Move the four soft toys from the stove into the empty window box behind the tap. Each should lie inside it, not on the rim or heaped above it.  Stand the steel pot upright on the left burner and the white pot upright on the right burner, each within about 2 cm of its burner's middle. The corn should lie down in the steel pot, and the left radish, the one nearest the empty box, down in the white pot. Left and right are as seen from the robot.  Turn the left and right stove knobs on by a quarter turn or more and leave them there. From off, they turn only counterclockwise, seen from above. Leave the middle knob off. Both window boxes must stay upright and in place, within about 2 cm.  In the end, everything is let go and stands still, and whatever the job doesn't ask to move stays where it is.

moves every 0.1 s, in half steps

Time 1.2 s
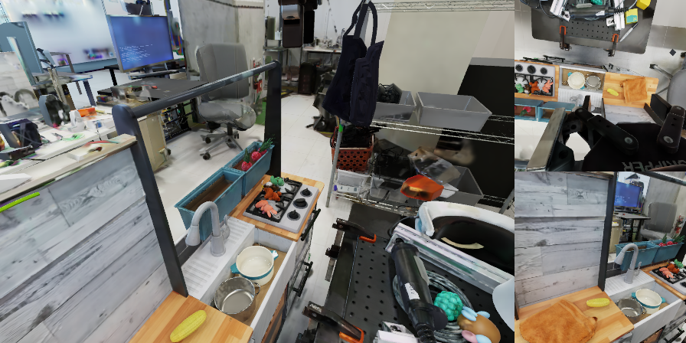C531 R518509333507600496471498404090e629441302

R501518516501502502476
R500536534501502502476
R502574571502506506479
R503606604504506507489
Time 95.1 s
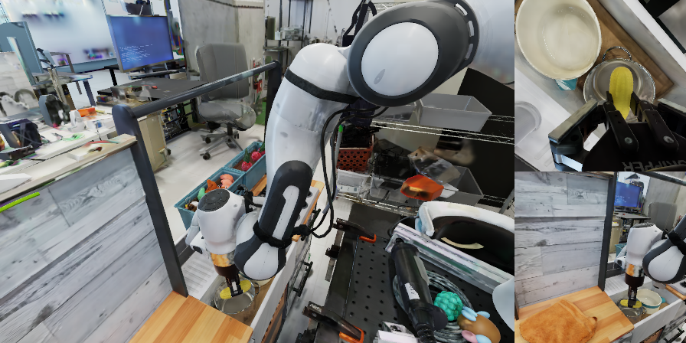C531 R489667359508599509532506405030e551510339

R488574502504502507490
R494560500504502507490
R494544500504502507490
R492532501504502507490
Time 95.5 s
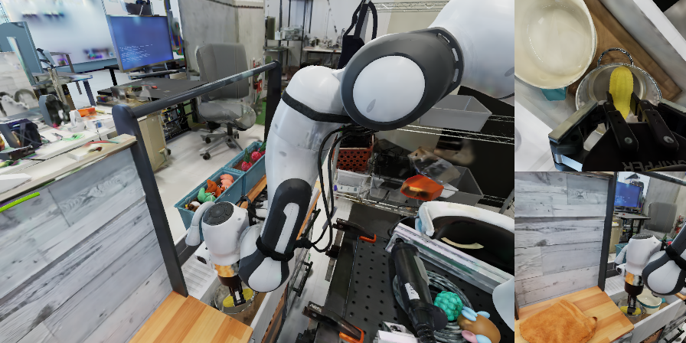C531 R491675358508599508532505405030e550517339

R487522504504502507490
R485516507504502507490
R484514508504502507490
R484514508504502505490
R485514505504502505490
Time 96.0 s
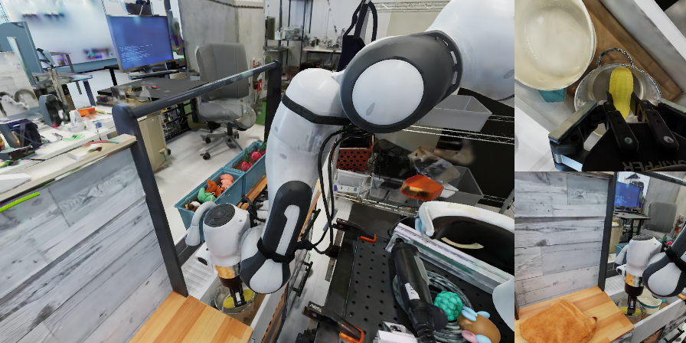C531 R491676358508599509531506405030e550518339

R485514505504502505490
R489514504
R492512502
R494506502
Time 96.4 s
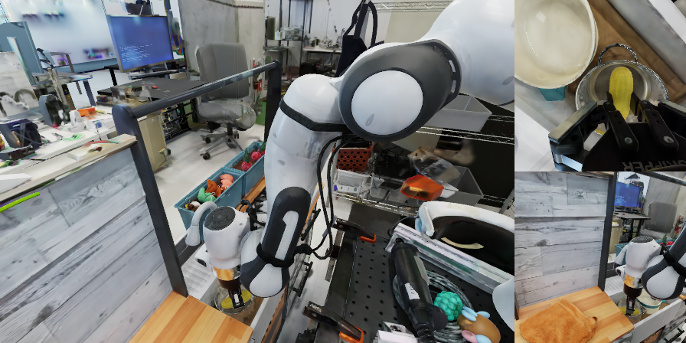C531 R489678358506599510531508405030e549519337

hold
hold
R501496502
R502498499
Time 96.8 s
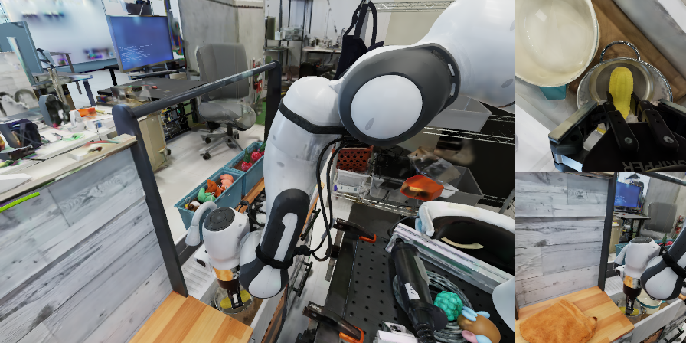C531 R489678359505599510530508405030e549520337

R504498499
R504498499
R504498499
R504498499
R504498499
R504498499
R504498499
R504498499
R504498499
R504498499
R504498499
R503498497
R503498497
R501498497
R501496497
R499496498
R499496498
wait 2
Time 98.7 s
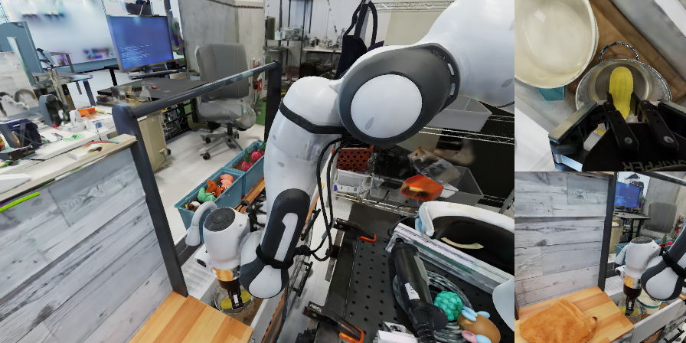C531 R489678358505599510530508405030e549520337

hold
hold
hold
hold
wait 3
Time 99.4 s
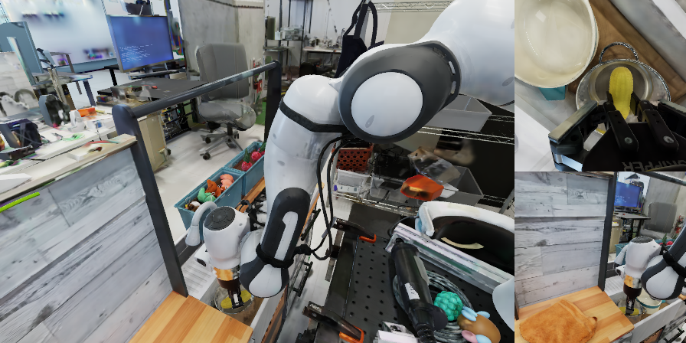C531 R489678358505599510530508405030e549519337

R500500500500498500514
R500500500500498500514
R500500500500498500514
R501500502500498500507
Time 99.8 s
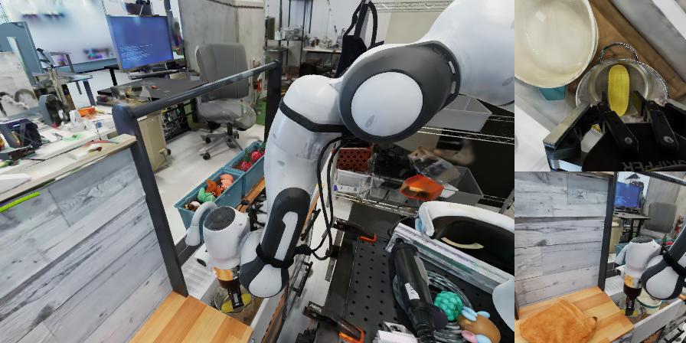C531 R489678358505599510530508405044e549519337

hold
hold
hold
hold
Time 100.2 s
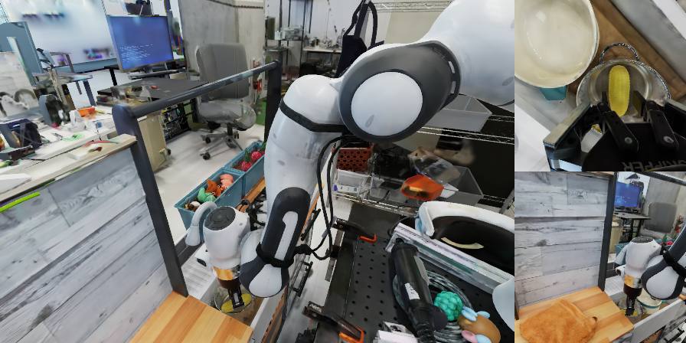C531 R489678359505599510531508405044e549519337

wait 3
R498482501
R496464501
R499436492497500497492
R503414482494500496492
R519424454486498488494
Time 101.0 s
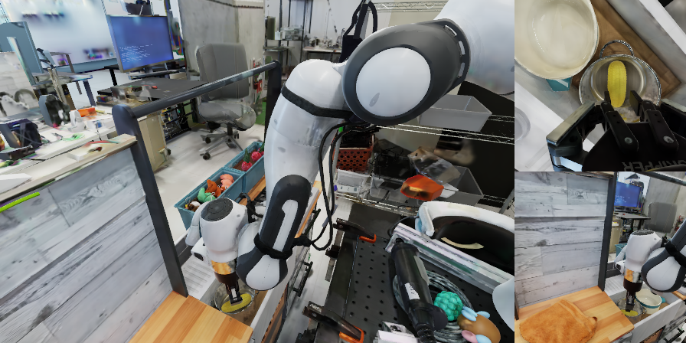C531 R488672358505599509531507405036e550514338

R532444431480496483500
R538480424479496482500
R538510429480496483500
R529536455486500490490
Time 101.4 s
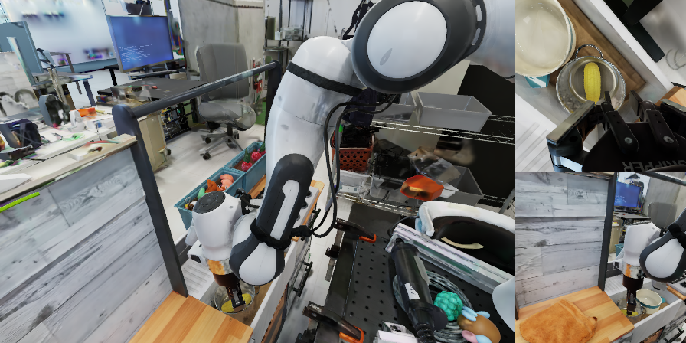C531 R492665347514599500535495406034e552508340

R520552477492502494490
R511558494495504497493
R503560501
R493552504
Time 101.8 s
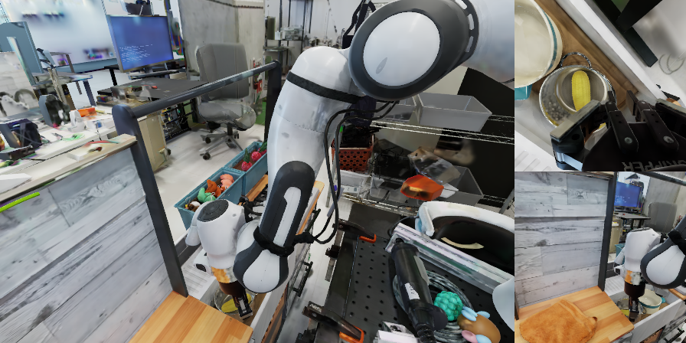C531 R497670345517599497535491407025e552510341

R484546508
R481538506
R481532506
R481528506
